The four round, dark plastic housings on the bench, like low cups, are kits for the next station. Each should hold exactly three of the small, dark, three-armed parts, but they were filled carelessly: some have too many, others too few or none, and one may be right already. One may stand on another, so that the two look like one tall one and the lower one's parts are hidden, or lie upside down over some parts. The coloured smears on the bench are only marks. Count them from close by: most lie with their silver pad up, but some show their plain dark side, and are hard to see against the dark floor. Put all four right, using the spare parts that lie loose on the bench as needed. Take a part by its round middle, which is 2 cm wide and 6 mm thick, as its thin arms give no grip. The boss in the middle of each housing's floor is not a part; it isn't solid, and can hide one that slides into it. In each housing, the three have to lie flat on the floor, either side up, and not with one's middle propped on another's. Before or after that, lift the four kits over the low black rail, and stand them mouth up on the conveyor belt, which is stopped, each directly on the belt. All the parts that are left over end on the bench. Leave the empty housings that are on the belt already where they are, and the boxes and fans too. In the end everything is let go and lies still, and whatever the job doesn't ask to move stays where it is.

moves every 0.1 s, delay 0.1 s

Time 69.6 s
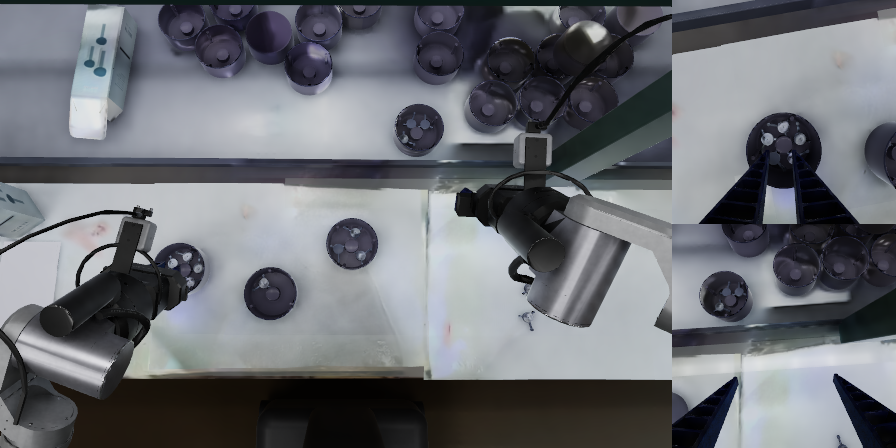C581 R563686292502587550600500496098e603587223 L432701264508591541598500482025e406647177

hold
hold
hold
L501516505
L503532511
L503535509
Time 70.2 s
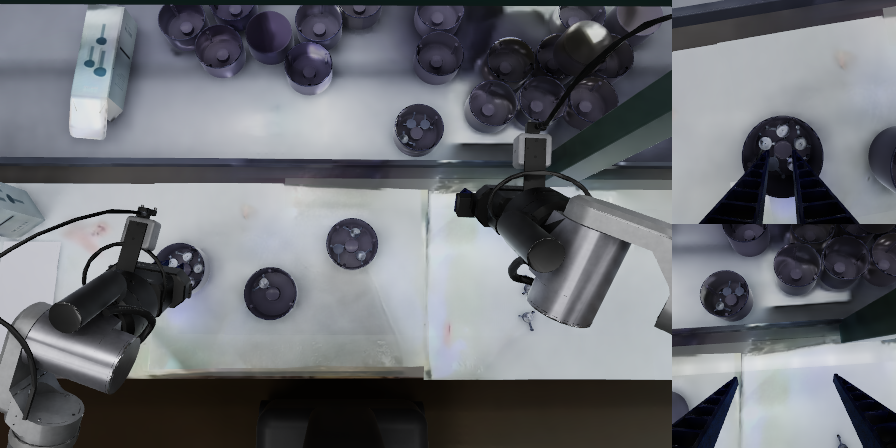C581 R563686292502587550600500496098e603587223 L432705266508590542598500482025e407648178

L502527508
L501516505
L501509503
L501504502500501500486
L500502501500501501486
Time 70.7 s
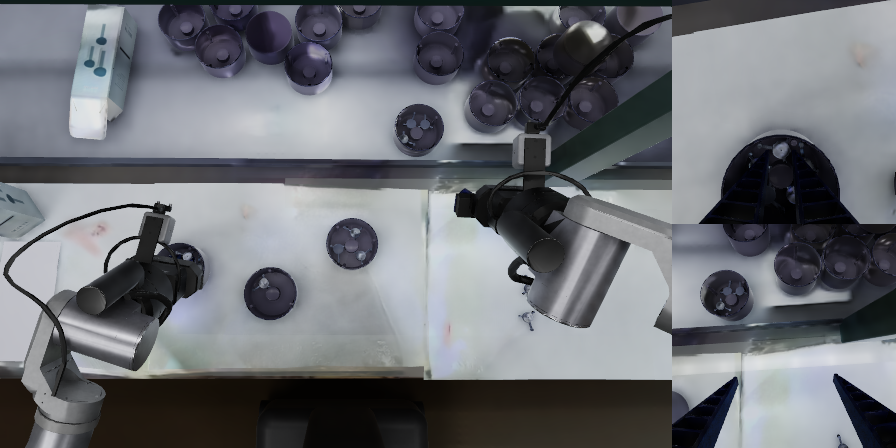C581 R563686292502587550600500496098e603587223 L433715269508591542598499482022e411650179

L500501500500500500492
L501500500500500500493
L500500500500500500493
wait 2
L499488496
L499476493
L502462490500501500490
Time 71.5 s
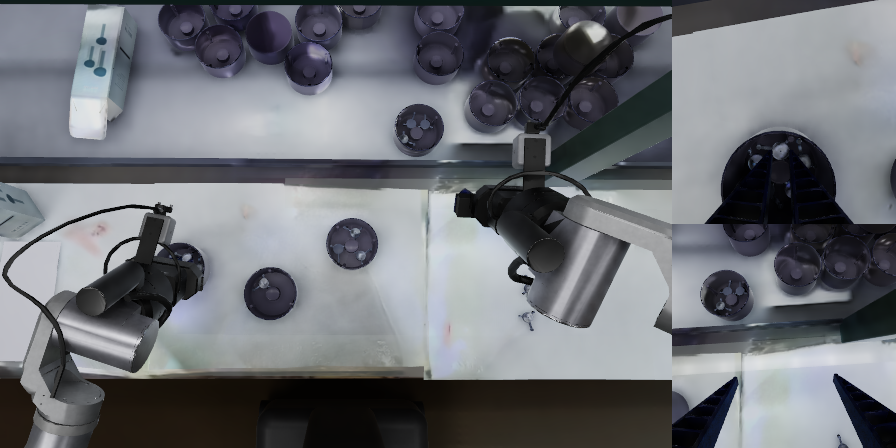C581 R563686292502587550600500496098e603587223 L433711267508591541598500482019e410649179

L507455486500502500490
L529468486501508500490
L549485486501513500490
L563496484500516500490
L565498485501516500490
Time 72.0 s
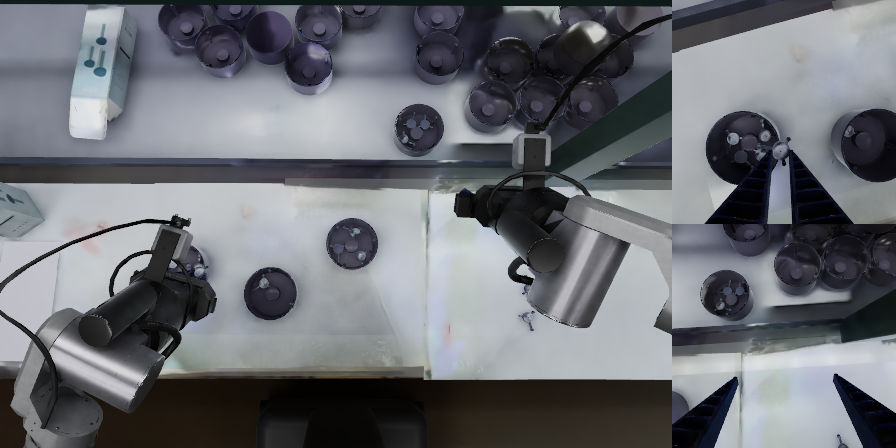C581 R563686292502587550600500496098e603587223 L449698260513591539594500467019e410649180

L561501485500515499490
L555502487500514499490e513505514
L535505492500509500490e506502511
L520509496500505500490
L506507499
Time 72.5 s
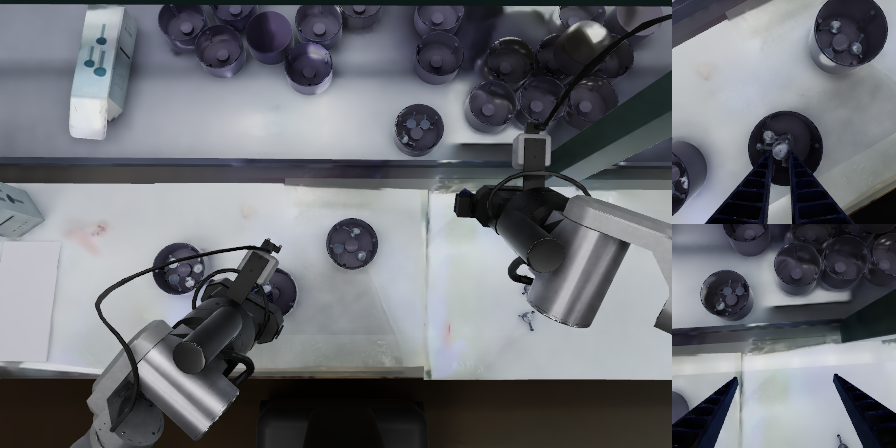C581 R563686292502587550600500496098e603587223 L472701254521591536587500450018e416652184

L503502499
hold
hold
L503515505
L506530510
L505532508
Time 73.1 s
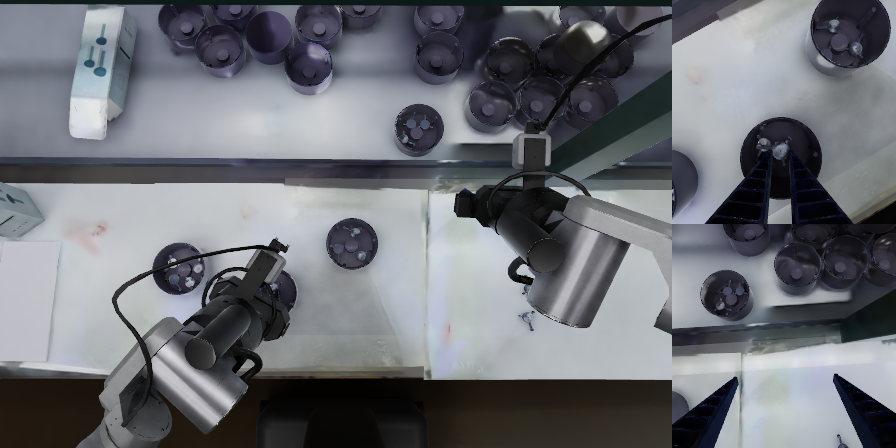C581 R563686292502587550600500496098e603587223 L474707256522591536586499449018e418652184

L504526507
L503516505
L501509502
L501503501500500500514
L500502501500500500506
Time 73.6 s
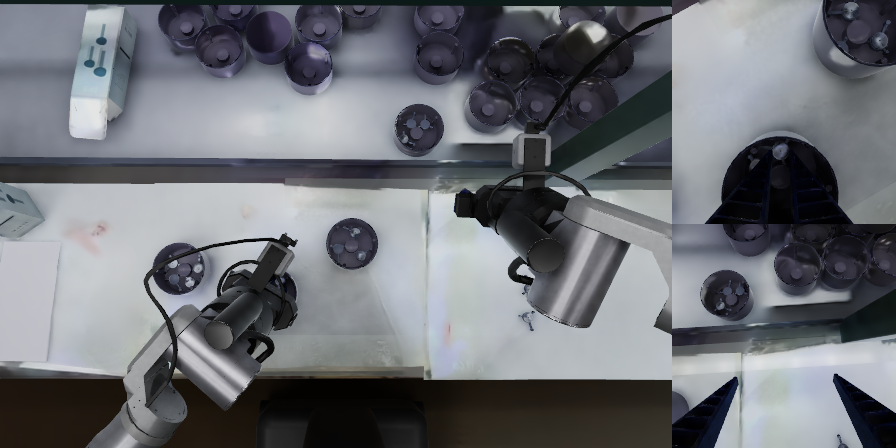C581 R563686292502587550600500496098e603587223 L475714258522591536586499449019e420653185

hold
hold
hold
hold
L498487496
L496474492
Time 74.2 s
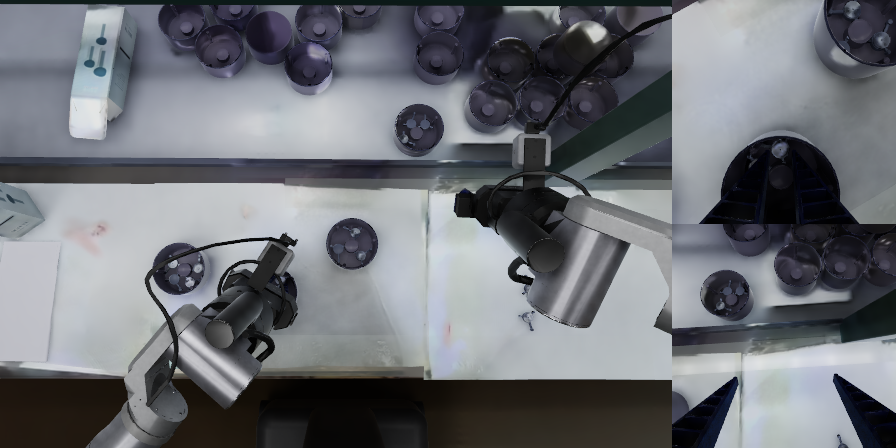C581 R563686292502587550600500496098e603587223 L475713257522591536586499449024e420653184

L505466496505498498500
L515465502509497497500
L538479514514495493540
L555493527520493490540
L560502525519493490540
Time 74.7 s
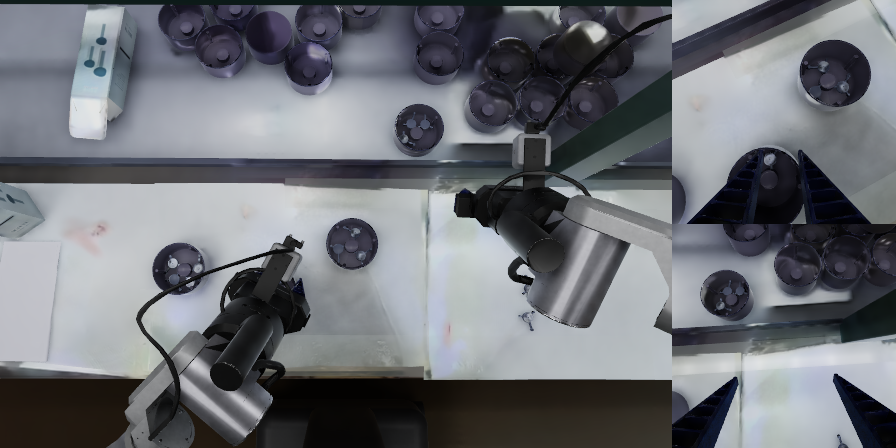C581 R563686292502587550600500496098e603587223 L487700264526578557590502457056e425655182

L556503523518493491540
L541503517513495493534e520503503
L528505508507497496519e507500511
L511502506504499500505
L506501500
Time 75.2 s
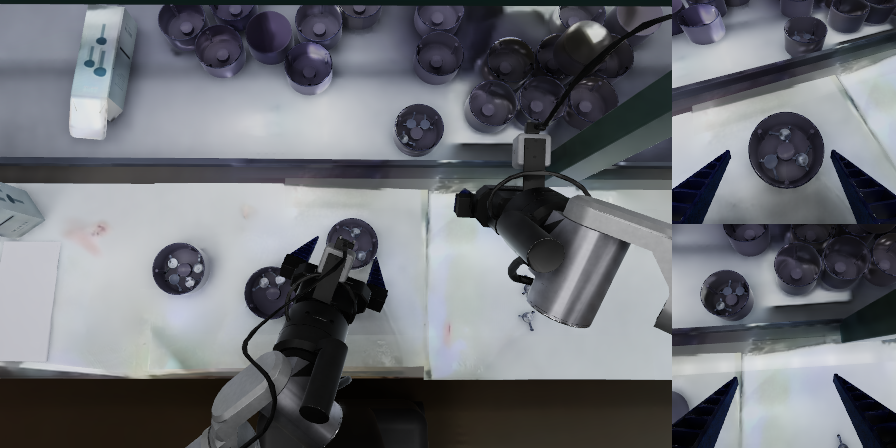C581 R563686292502587550600500496098e603587223 L506700272528562574594500465102e436658180

hold
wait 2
L501512504
L503524508
L502526508e497498515
L501521507e495497517
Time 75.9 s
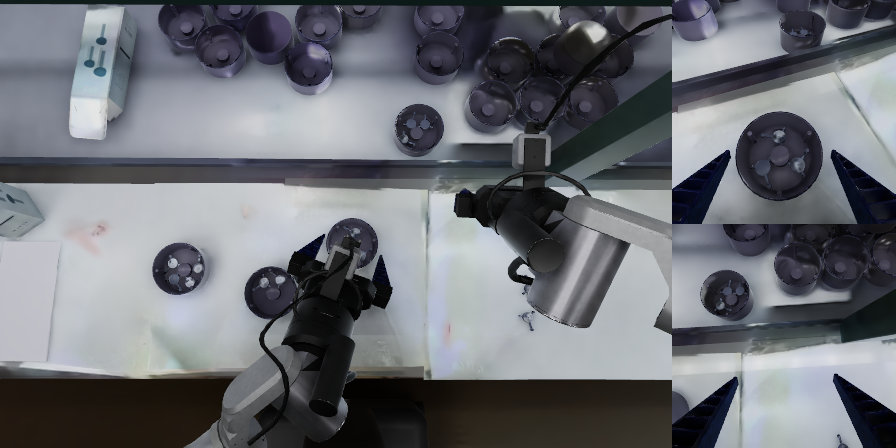C581 R563686292502587550600500496098e603587223 L507707274527562574594499466102e437658182

L501512505501501501471
L501507501500501500471
L501503500500500500483
L500502500500500500487e493497512
L500491499499500500487e489496515
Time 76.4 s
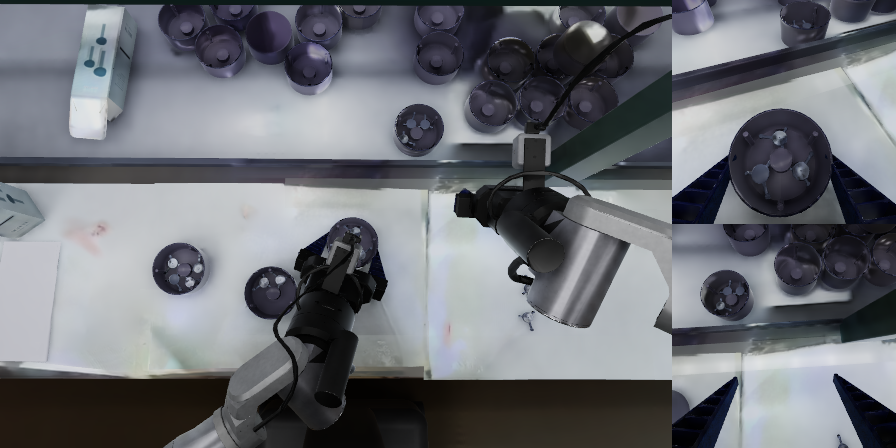C581 R563686292502587550600500496098e603587223 L507710276528561574594499466087e436657186

L499480499500501501487
L502482501
L502494500
hold
hold
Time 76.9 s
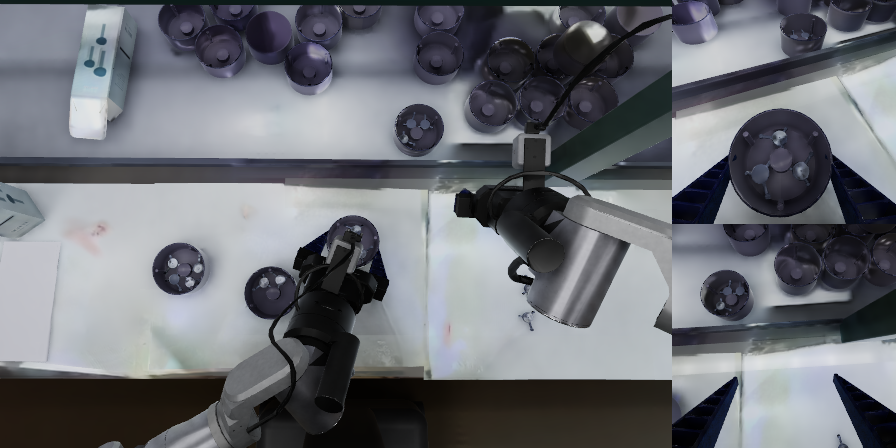C581 R563686292502587550600500496098e603587223 L507705275528561574594500465087e433655191

L493500511499499500490
L487499523499498500490
L476496544501496501490
L472496554501496500490
L466495561501495500490e491483540
L466495562500495501490e493480541
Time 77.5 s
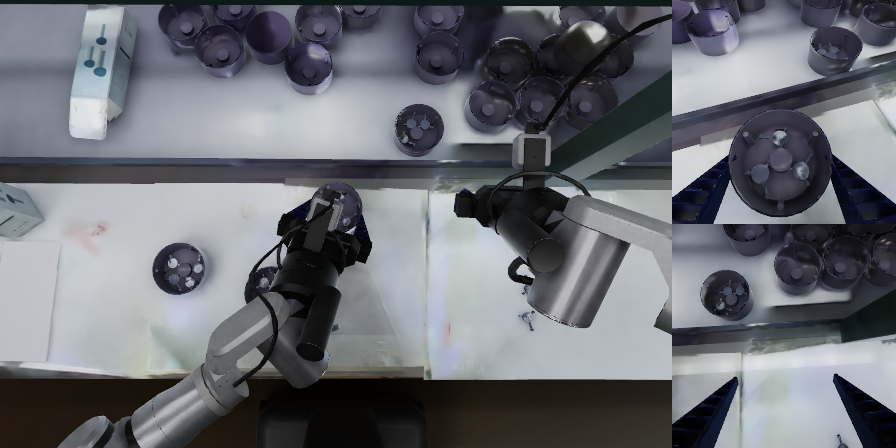C581 R563686292502587550600500496098e603587223 L498705293525562575595499469087e432652200

L466494563501496501490
L467494563501496500490
L466501558500495501490
L470504554500495501490
L481517533500497500490
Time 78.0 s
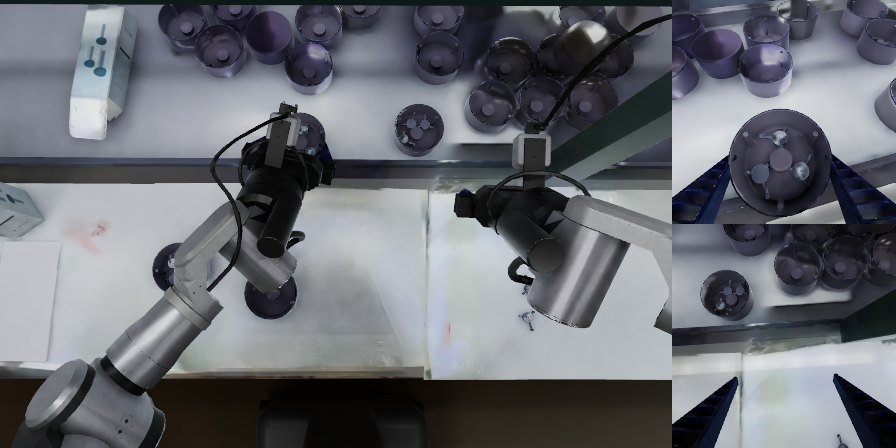C581 R563686292502587550600500496098e603587223 L482705326518562576597500477087e434642219

L489526516
L495526503
L497515501
L500506501500499501514
L501502500500499500511
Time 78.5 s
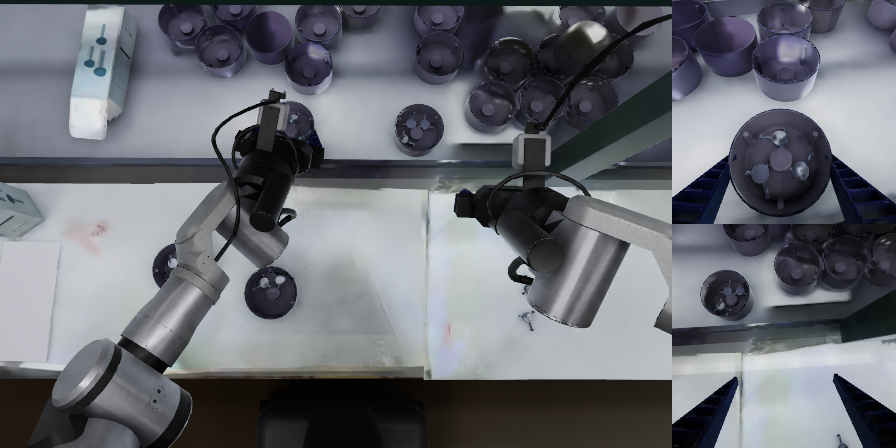C581 R563686292502587550600500496098e603587223 L479713330517562577598500478088e441638223

L501500500500500500508
hold
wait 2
L499488496
L498475491
L496463481498502501500
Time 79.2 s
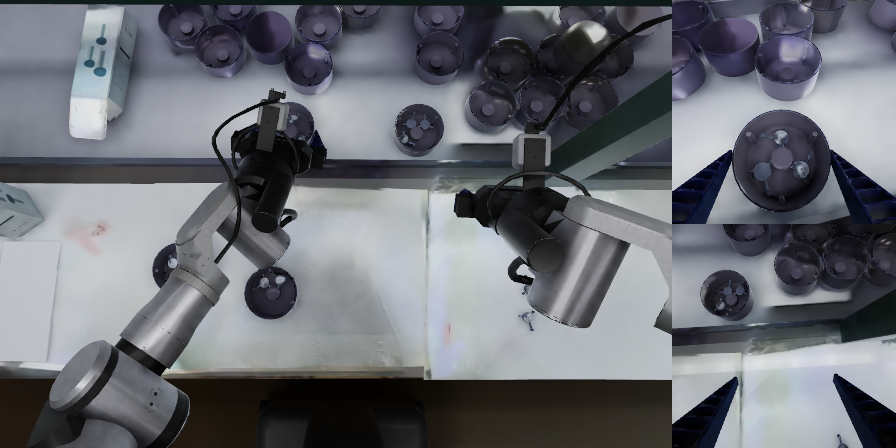C581 R563686292502587550600500496098e603587223 L478709329516562577598501479097e436638223

L493458473494504502500
L480474460484508508460
L470492449476512513460
L462500446473513515460
L463499447473513515460
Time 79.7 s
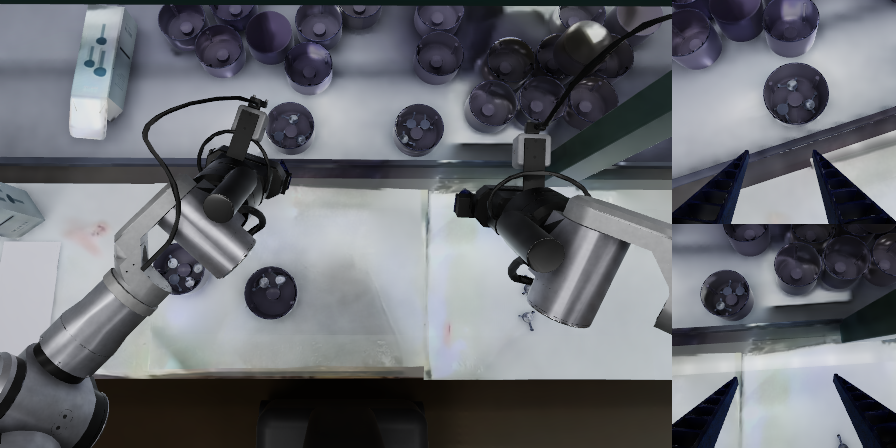C581 R563686292502587550600500496098e603587223 L464700306512586549593507464053e418632223

L462500448473512515471
L460500448473512515487
L458501447472512515500
L458501446472512516500
L461502449473511515500
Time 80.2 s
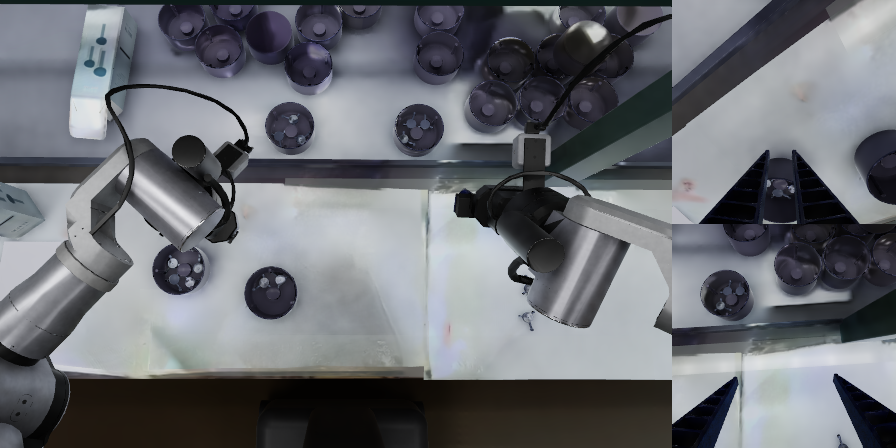C581 R563686292502587550600500496098e603587223 L443701278491600500579507439025e415623228

L464502452475510514500
L474501465482507510500
L483501477487505507500
L493500489494503503500e502491506
L499500497e499491504
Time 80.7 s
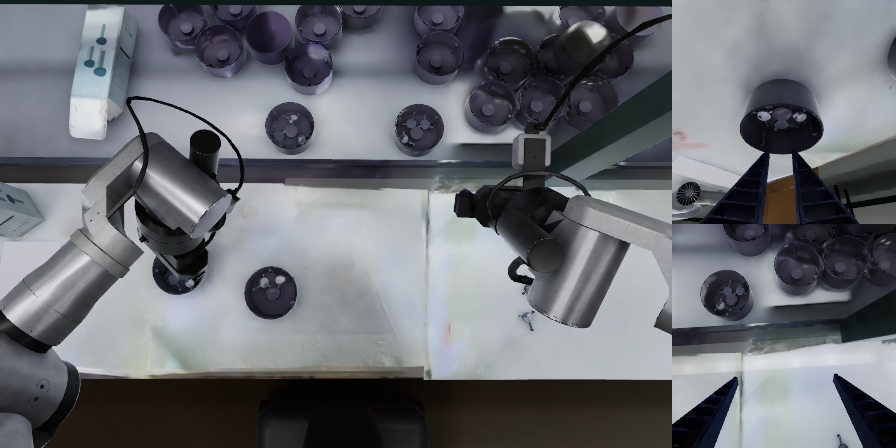C581 R563686292502587550600500496098e603587223 L432702261474593473570499429025e418621230

L497499502
hold
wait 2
L496516497
L491531493
L490533489
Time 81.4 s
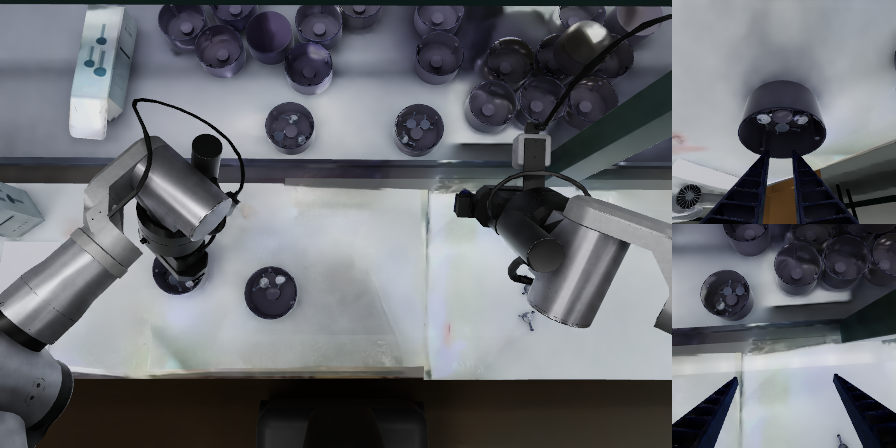C581 R563686292502587550600500496098e603587223 L430707261474593474570500428025e418621231

L493526491
L497516495e502501501
L498509496e501497502
L497502500500500501486
L498501500500499501486
